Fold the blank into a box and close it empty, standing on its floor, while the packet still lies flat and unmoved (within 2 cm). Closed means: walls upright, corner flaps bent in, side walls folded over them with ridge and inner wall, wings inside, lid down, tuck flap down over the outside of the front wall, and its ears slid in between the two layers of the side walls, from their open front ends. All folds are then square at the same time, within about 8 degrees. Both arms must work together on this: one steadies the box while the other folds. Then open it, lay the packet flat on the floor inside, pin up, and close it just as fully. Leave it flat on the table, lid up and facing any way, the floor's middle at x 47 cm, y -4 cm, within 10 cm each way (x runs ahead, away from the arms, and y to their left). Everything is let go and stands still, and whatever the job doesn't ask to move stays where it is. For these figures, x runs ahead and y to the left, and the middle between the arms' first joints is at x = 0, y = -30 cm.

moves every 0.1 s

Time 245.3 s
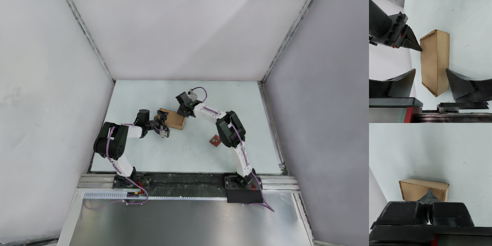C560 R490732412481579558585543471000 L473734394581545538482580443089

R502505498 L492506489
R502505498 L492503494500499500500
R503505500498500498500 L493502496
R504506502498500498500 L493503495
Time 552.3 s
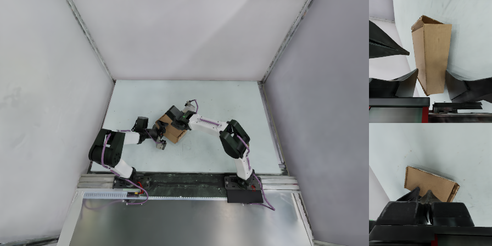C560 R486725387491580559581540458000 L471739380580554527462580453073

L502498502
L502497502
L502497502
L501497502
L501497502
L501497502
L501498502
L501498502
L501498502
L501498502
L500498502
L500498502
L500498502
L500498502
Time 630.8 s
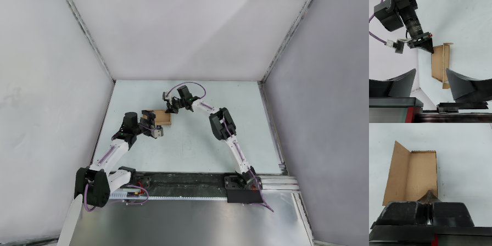C560 R463729412409542504504500600000 L458710384565546561500580440088

R502504494496500498500 L508496529505500499500
R501504495497500498500 L510497533505500499500
R501503496497500498500 L510496534505499499500
R501503496 L508506531504499499500
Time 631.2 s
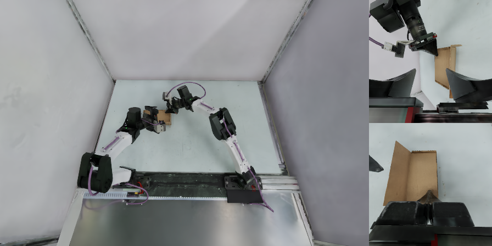C560 R463729412410543503504500600000 L461710392566545561499581441088

R501503496 L504517523502499500500
R501503496 L499519510501498500500
R501503496 L498517502
R501503497 L497518497
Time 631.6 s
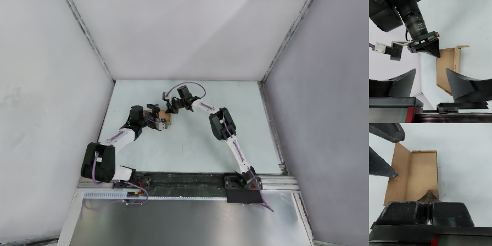C560 R463729411410543503504501600000 L462714397566543562499582443088

R501503497 L497522494
R501503497 L497523492
R501503497 L498523490498498500500
R501503497 L498523490
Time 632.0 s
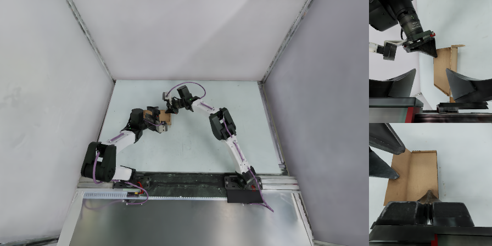C560 R463729411410543503504501600000 L462717396566543562499583444088

R501503497 L498523491
R501503497 L498521493
R501503497 L498521495
R501503497 L498518496
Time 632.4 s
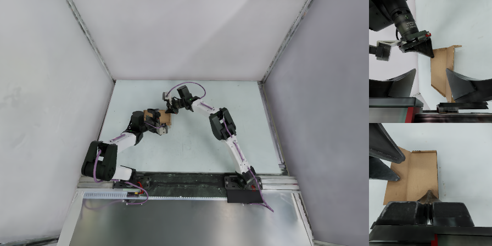C560 R463729411410543503504501600000 L462720394566542562499583444088

R501503497 L497519496497499500500
R501503497 L497519495496499501500
R501503497 L497521494495499501500
R501503497 L497522493495499501500
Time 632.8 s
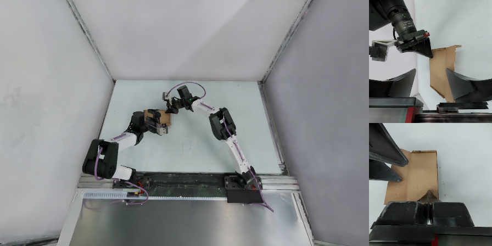C560 R463729411410543503504501600000 L462722395566543562499582443088

R501503497 L497520493496499501500
R501503497 L496517493496499501500
R501503497 L497514494497499500500
R501503497 L497513495497499500500
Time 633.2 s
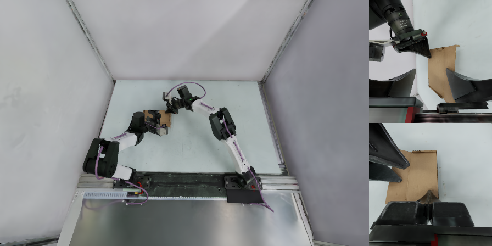C560 R463729411410543503504501600000 L462723394566544561499582443088

R501503497 L497513494497499500500
R501503497 L497514494497499500500
R501503497 L497512495497499500500
R501503497 L498508497
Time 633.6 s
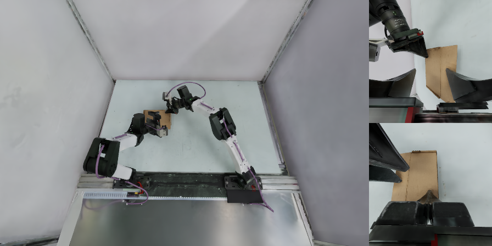C560 R463729411410543503504501600000 L462726393566545561499581441088

R501503497 L498503499
R501503497 L498501500
R501503497
R501503497
R501503497
R501503497 L500503500
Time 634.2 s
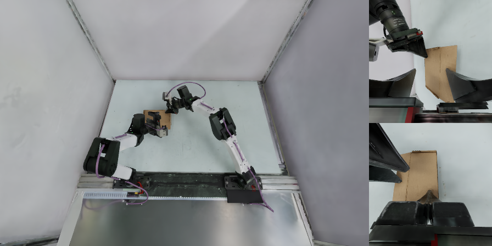C560 R463729411410543503504501600000 L462726393566545561500581441088

R501503497 L501505500502500500500
R501503497 L501507502
R501503497 L500508503
R501504497 L499503505
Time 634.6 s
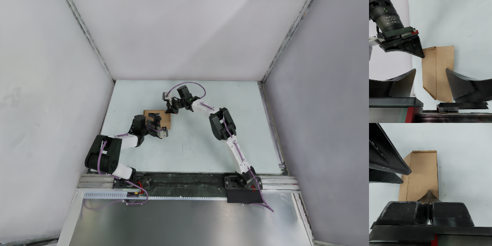C560 R463729411410543503504501600000 L462730392566545560499580440088

R501503497 L499501506501500500500
R501503497 L500501505
R501503497 L500502505
R501503497 L501500505
